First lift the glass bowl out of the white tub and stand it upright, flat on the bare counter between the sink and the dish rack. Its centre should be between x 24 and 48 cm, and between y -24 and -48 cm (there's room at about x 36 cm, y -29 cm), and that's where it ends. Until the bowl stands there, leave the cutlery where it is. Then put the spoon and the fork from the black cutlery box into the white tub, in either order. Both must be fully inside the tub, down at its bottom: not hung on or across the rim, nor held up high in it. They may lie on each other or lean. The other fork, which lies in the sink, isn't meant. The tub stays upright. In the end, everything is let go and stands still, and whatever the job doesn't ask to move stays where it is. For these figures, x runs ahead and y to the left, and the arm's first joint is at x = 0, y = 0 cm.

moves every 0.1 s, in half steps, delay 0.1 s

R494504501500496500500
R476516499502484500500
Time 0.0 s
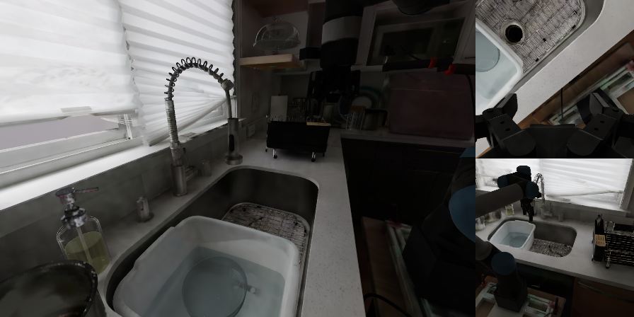C521 R560521372504600498591498541085

R447536497504466499500
R414562489506444501500
R380590475508420501500
R353618453510402501500
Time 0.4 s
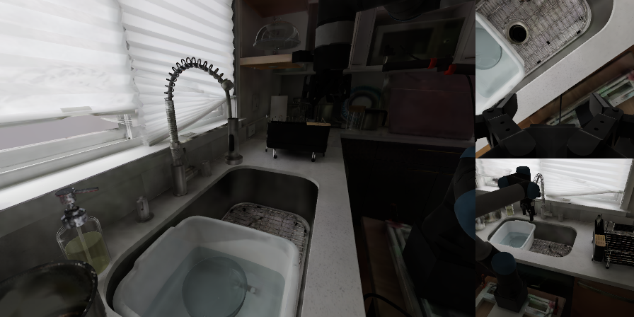C521 R550527371503600501581497559085

R335642425514386500500
R327660393514374500500
R367630406512402498500
R374638383512398498500
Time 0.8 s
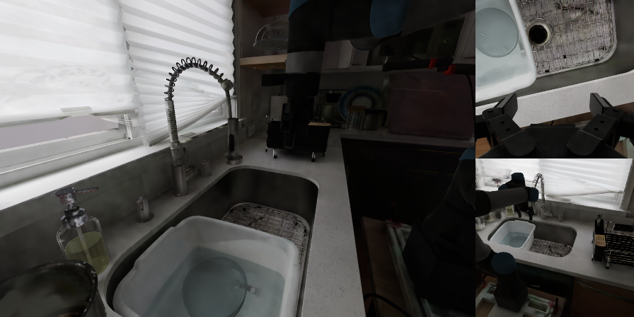C521 R532541363501600507550493587085

R387644361514396498500
R394654338514390500500
R407658325514390500500
R427648328514398500500
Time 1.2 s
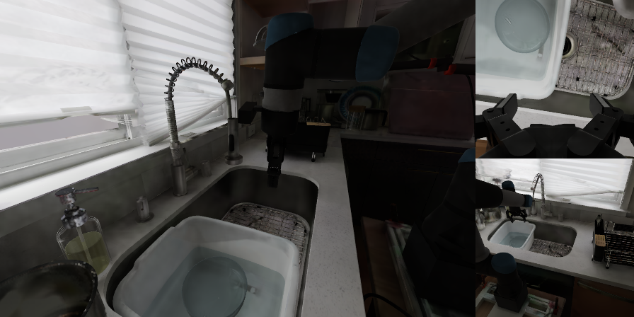C521 R516560345495599513504487599085

R450628347512414498500
R470598381510436499500
R488566421506458499500
R498542452504476498500
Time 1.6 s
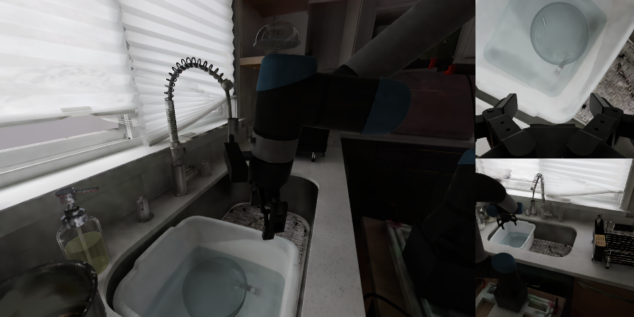C521 R511571330491598515476483596085

R503524475502488498500
R504516487500494498500
R505510493
R505508495
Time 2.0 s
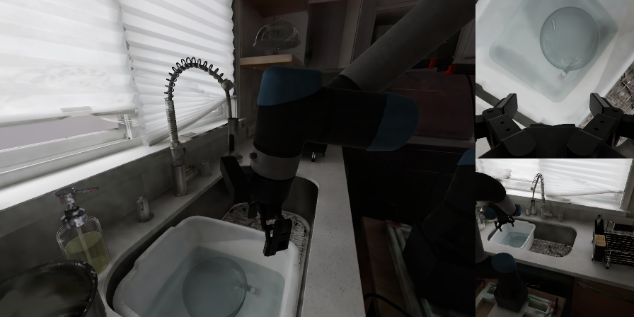C521 R511573328490598515471483594085

R506506497
R506504497
R504502498
hold
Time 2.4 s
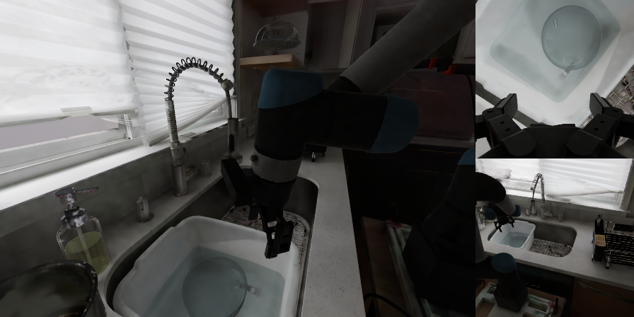C521 R512574327491598515471483594085

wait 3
R492508501502496500500
R476536503502488500500
R454578504504476501500
R434626506506464501500
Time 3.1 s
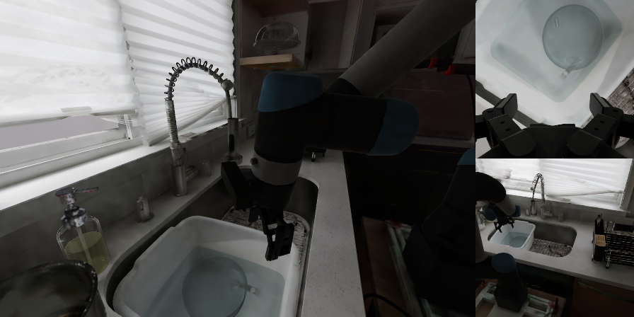C521 R510577327491598515468483593085

R422670506508452501500
R424704506510444501500
R434720505512440500500
R450720502512440502500
